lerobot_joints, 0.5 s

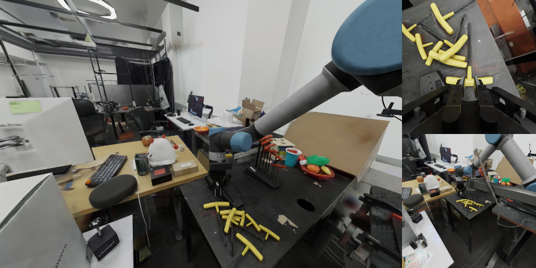R joints -181 -40 87 -122 -80 212, 634 163 99, -24 18 -95, 57 82 1, 17. Camera 332 527 568, 71 -61 -36, -65 -76 1
{"j1.pos": -181.2, "j2.pos": -40.0, "j3.pos": 86.9, "j4.pos": -122.4, "j5.pos": -80.1, "j6.pos": 212.1, "grip.pos": 20}

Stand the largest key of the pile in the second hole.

{"j1.pos": -180.9, "j2.pos": -38.9, "j3.pos": 86.3, "j4.pos": -121.9, "j5.pos": -79.8, "j6.pos": 212.4, "grip.pos": 26}
